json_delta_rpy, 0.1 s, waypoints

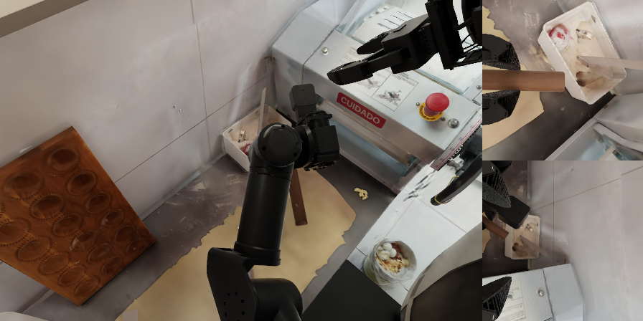R 438 -149 414, 71 0 -70, 0 -100 0, 92. L 457 -87 129, 35 -27 -90, -59 -81 1, 25. Camera 241 324 804, 38 -39 -84, -71 -71 1

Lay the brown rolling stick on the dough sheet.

{"right": {"position": {"x": 0.1, "y": -0.1, "z": -0.2}, "rotation": {"roll": 0.0, "pitch": 0.0, "yaw": -0.1}}, "left": {"position": {"x": -39.4, "y": 24.8, "z": -70.0}, "rotation": {"roll": 9.4, "pitch": 11.1, "yaw": 2.1}, "grip": 0.00}}
